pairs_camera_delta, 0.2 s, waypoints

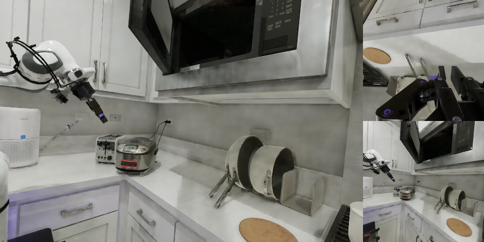R -324 -5 734, 53 83 17, -41 7 91, 12. Camera 389, 8 -100 -3

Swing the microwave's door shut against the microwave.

position x=+27 y=-72 z=-17 rotation rx=+4.8 ry=+3.9 rz=-13.4 grip=-12
